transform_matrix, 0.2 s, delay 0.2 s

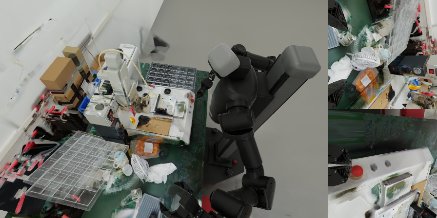R 155 -189 152, 41 61 -68, 91 -20 37, 0. L 270 557 366, 71 -40 -58, -49 -87 -1, 92. Camera 259 670 1201, 11 -55 -83, -98 -19 0
right matrix: -0.083 0.908 0.411 0.155 0.769 -0.204 0.605 -0.189 0.634 0.367 -0.681 0.152; gripper: 0.000
left matrix: 0.507 -0.492 0.708 0.270 -0.292 -0.871 -0.396 0.557 0.811 -0.006 -0.585 0.366; gripper: 0.092

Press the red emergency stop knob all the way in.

right matrix: -0.083 0.908 0.410 0.175 0.769 -0.203 0.606 -0.172 0.634 0.366 -0.682 0.149
